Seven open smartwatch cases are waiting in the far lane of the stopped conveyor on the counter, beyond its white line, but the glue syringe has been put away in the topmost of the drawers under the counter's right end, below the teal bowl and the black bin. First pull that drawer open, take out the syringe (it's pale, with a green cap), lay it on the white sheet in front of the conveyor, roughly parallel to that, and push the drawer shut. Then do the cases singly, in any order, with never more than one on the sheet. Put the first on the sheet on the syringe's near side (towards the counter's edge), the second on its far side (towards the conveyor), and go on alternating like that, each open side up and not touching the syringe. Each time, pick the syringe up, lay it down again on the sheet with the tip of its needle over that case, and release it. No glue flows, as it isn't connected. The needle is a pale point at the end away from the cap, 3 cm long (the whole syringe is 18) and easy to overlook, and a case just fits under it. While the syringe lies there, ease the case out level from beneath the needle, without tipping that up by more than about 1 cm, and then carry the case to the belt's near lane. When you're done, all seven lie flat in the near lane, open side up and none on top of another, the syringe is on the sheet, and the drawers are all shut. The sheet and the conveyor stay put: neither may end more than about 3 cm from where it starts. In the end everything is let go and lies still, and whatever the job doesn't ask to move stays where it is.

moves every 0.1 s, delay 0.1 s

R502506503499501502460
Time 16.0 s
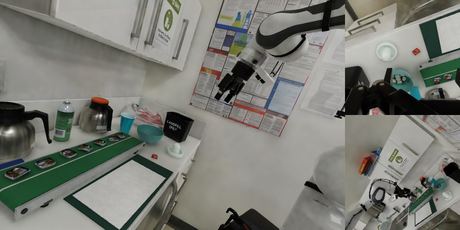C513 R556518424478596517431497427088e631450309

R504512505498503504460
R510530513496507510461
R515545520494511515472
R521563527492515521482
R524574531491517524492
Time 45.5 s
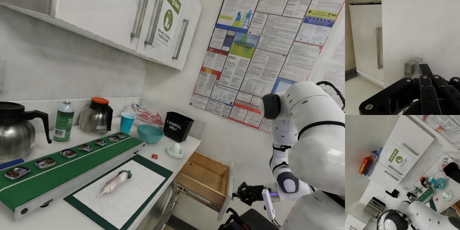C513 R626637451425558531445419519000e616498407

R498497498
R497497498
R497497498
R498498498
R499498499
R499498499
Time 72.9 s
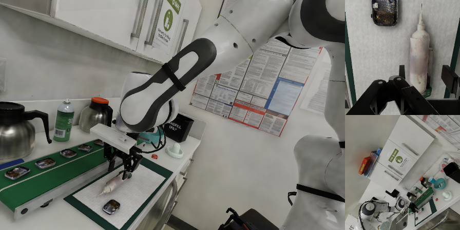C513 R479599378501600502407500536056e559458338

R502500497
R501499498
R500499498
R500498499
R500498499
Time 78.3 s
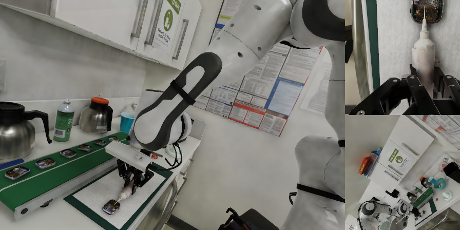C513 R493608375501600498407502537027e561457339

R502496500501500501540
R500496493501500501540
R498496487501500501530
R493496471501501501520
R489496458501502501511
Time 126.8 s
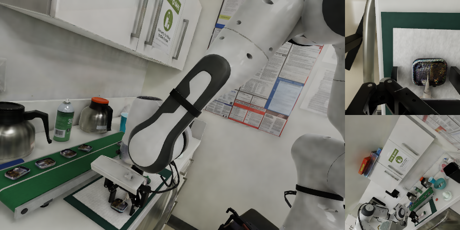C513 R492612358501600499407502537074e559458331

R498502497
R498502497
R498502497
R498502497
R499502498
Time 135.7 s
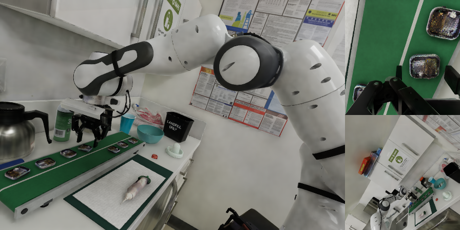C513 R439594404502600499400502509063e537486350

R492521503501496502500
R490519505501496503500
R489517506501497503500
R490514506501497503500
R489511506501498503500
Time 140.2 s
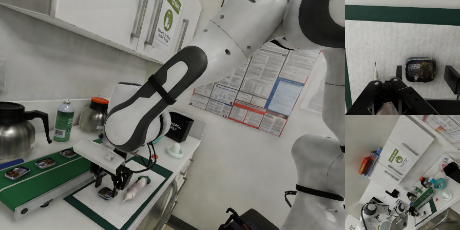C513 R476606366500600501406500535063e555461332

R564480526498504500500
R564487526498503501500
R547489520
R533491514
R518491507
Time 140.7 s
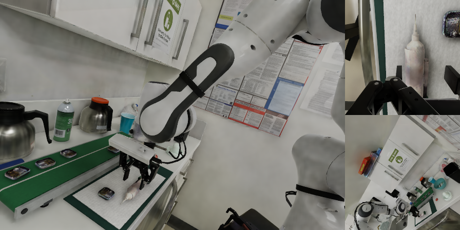C513 R496602376502600500408502538063e566454336

R508491503
R502492503
R500492504
R499492504
R499492504
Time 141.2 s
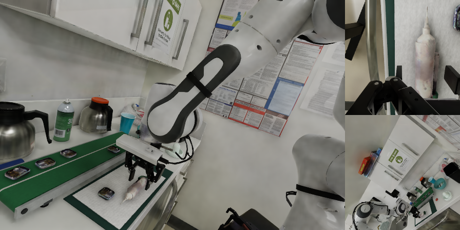C513 R499602376502600499407502538063e569452337

R500493503
R501495502
R501497501
hold
hold
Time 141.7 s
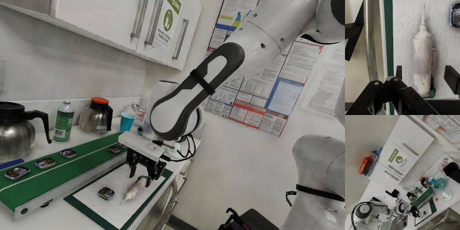C513 R499600377500600499408500538063e571451337

hold
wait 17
R498506500
R497513500
R497521500500499499500
R496526499
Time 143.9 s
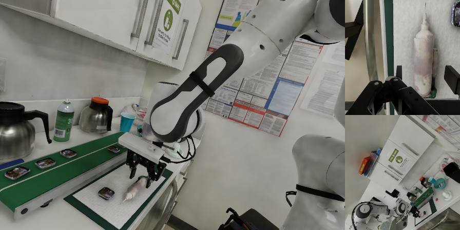C513 R500601377500600500407500538063e569452337

R494526498499498500500
R493523499
R494518500
R494514500
R495509500
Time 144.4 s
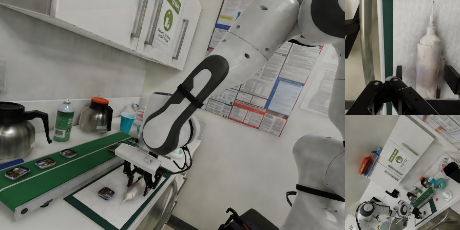C513 R499609377501600501407501536063e563456337

R495506499
R495504498498500501460
R495503498498500501460
R496502498498500501460
R498503497498500501460
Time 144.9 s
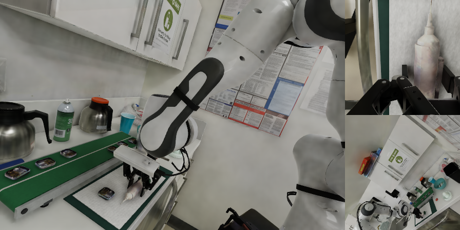C513 R498610378500600502406500535044e561457337

R501505496498500500461
R501506496498500500471
R501500496498501500474
R501494496498501500474
R496480500498501500474
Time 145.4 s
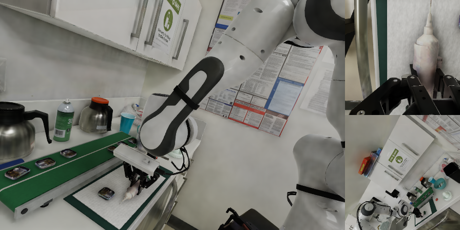C513 R498610378500600502406499535027e561457337

R491466504
R478467514
R467473521498502499490
R467489521498502499490
R471505520498502498490
R482517514499502498490
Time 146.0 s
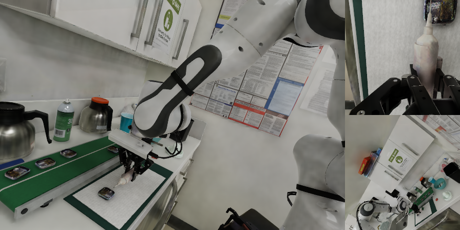C513 R489602384498600501407498536027e561457338

R489523507498501498490
R493522501498501498490
R494517499
R493511499
R493508500
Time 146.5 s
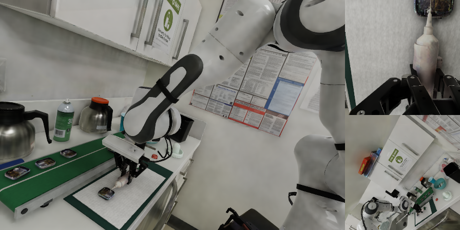C513 R487609387501600502407501537027e555462339

R494505500
R495506500
R495506500
R495506500
R495506500
R495506500
R495506500
R495506499
R496506499
R496506499
R497502500498499501540
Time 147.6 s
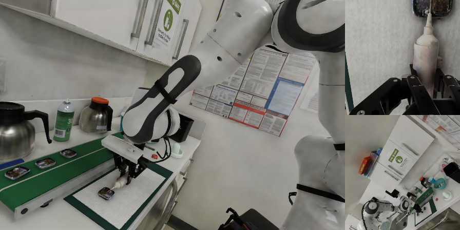C513 R486610387501600501407501537027e554462339

R498498500498499501540
R496498493498500501540
R493497486499501501537
R487496469499501501528
R482494455499503501518
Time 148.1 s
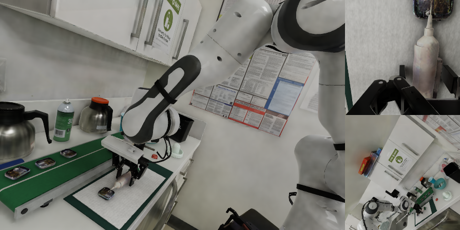C513 R486610386501600501407501536060e554462339

R480495449499504501509
R481495450499504501500
R486500462499503501500
R490504473499503501500
R493506483499503501500
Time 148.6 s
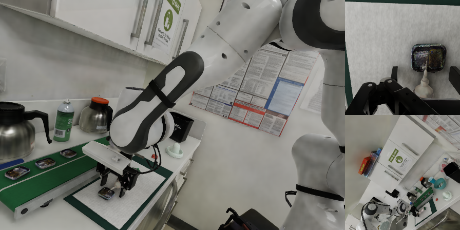C513 R479610369501600501407500536074e553463333

R495509489499504500500
R495508491499504500500
R494507492499503501500
R494505493499503501500
R495505493
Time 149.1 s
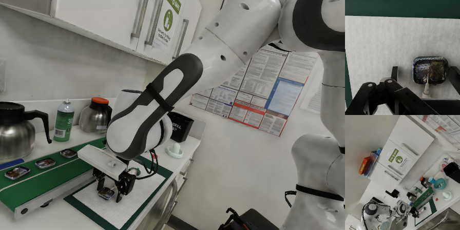C513 R479612367501600500407500537074e552463332

R496505494
R496505494
R496505494
R497505495
R498505496
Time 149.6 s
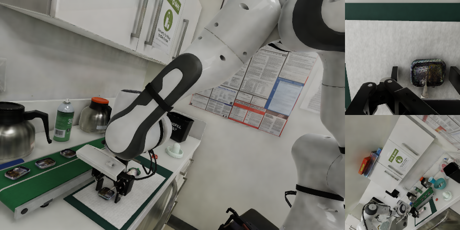C513 R478612366500600500407500538074e552463332

R499504496
R499504496
R497501499500501499494
R495497502500501499494
R495497502500501499460
R498499502500501499460
R499500502500501499460
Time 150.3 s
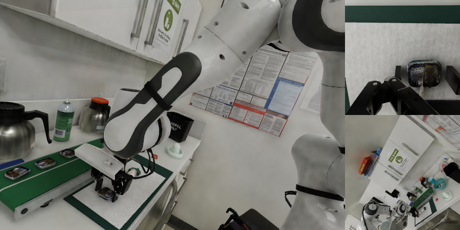C513 R477611366499600500408499538065e552464332

R501502502500501499460
R502503502500501499460
R502503502500501499460
R499500497500501499460
R497497492
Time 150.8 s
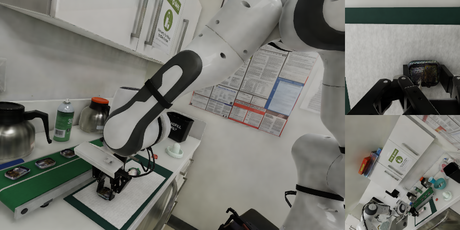C513 R476610366499600500408499538046e552463332

R493497482
R489497473
R487490470
R486483472
R484461484
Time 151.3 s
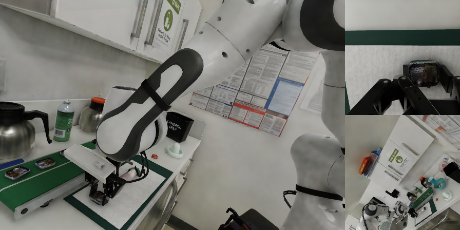C513 R472610358498600500408499539046e552463329

R482442496
R481442530
R481449558500500498490
R483465581
R483479592500498497490
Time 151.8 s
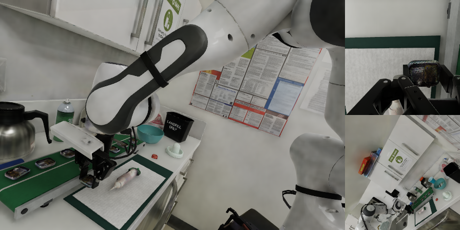C513 R463596362497600500408498540046e554462330

R483488587501497497490
R482494577501496497490
R483501558500496497490
R485505543499496497490
R489510528499497497490
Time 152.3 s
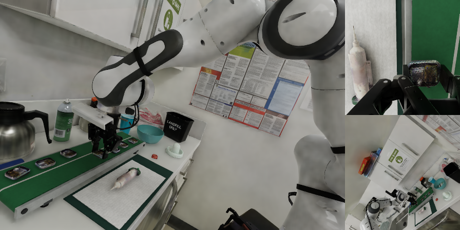C513 R457593392498600501408498539046e548468339

R492512517498498498490
R495511509498498498490
R497508505498498499490
R498503503
R499500503
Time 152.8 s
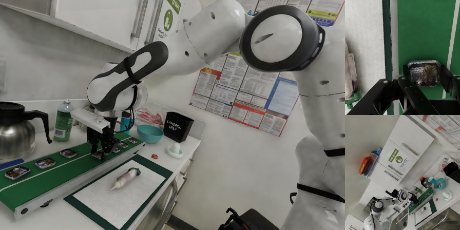C513 R454599397500600502408499538046e543474342

R499500503
R500502503
R499503503
R500505503
R500505503
R499505503
R500505503
R500505503
R499504503
R499504503
R500504503
R500504503
R500501502499499500517
R500497501499499500517
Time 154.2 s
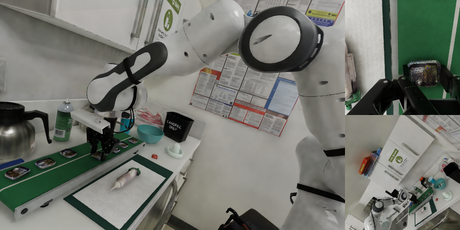C513 R454600397500600501407500538046e543475342

R500490501499499500517
R500481501499499500511
R482473496499497500500
R466468489499496499500
R450475482499494499500
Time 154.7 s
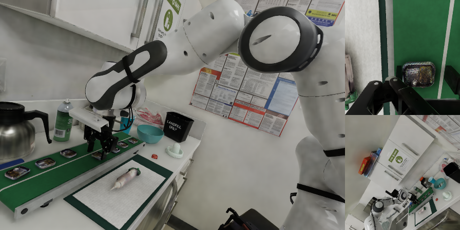C513 R451597396499600501407499537063e542476342

R439486480499494498500
R447497486500495497500
R459504493501497497500
R476503502501498497500
R489499507
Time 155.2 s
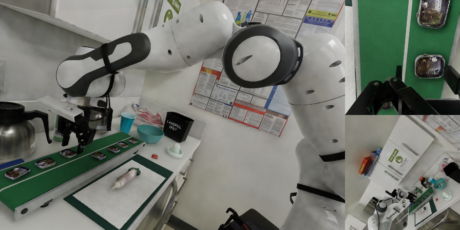C513 R433594387498600499404498530063e536484342

R497494508
R501491508
R503490506
R503491505
R503495503
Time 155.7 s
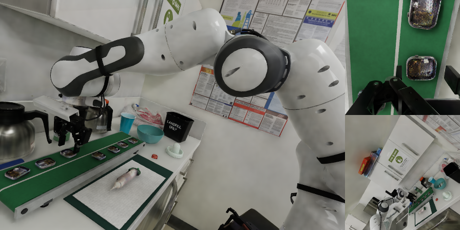C513 R430594389499600499404500529063e534488343

R502498501
R502500499
R501500498
R501500499
hold
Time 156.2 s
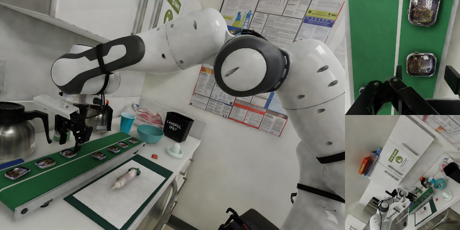C513 R431593389500600499404501529063e534488343

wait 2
R501505500
R500510500500501500500
R499516500
R498520500500502500500
R497520501
R494518502
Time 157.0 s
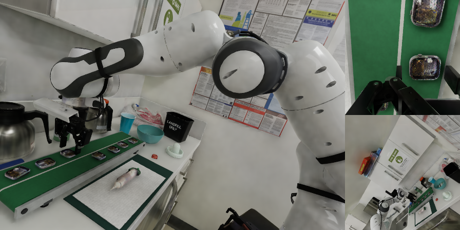C513 R432596389502600499405502530063e534489343

R492515502
R490512503501501503500
R490509503501501503500
R490507503501501503500
R490506503501501503460
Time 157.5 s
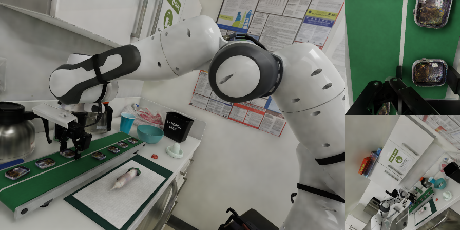C513 R432600389503600499405503531063e533491343

R491506502501500503460
R492507502501500503460
R495509501500500502460
R496502501500500502460
R496496501500500502460
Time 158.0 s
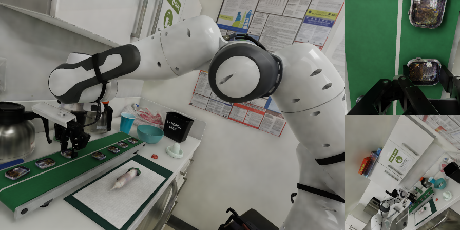C513 R431599389502600500405502531046e533491343

R505480497500500502460
R514465493
R539468481500501502490
R565476470500502501490
R586489462
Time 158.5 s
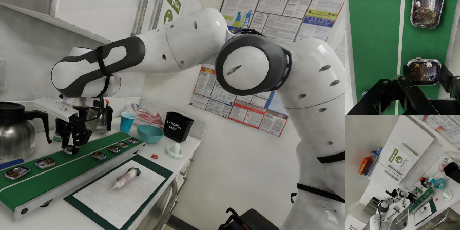C513 R433594387500600499405500532046e536485342

R599496456500502500490
R606500454500503500490
R609500455
R607500456500503501490
R603500457500503502490
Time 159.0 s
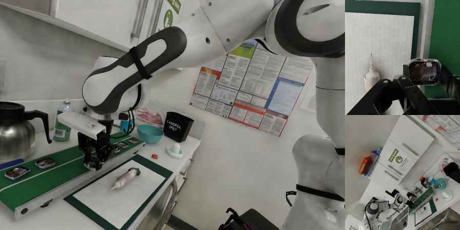C513 R462595374502600500406502534046e551465334

R585510465500502503490
R568520472499502503490
R545526483500501503490
R527528491500501503490
R512524495500502503490
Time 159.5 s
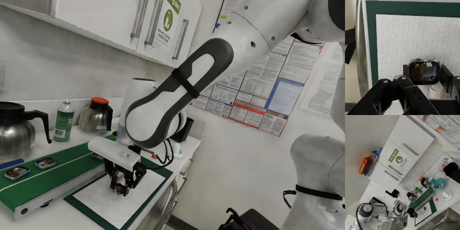C513 R486602364503600500407503536046e563455332

R504521499499501503490
R501517503
R501515505
R500510505
R499507504
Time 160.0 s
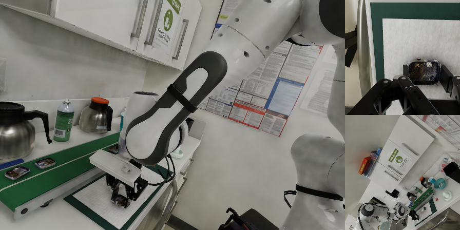C513 R490610362502600500407502537046e559458331

R498506504
R498506504
R498506504
R498506504
R498506504
R498506504
R498506504
R498506504
R499501503501499502517
R499497502501499502517
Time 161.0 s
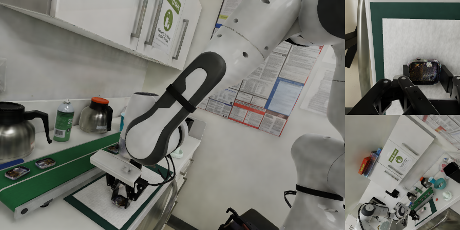C513 R490610362502600499407502537046e559458332

R499492502501499502517
R500487502501499502510
R499473507
R500459513
R499462534500502502500
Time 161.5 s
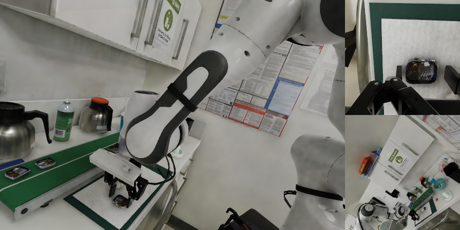C513 R489608362501600501407501536063e560457332

R498469552499503501500
R498481560
R498490562
R498496548
R496500534
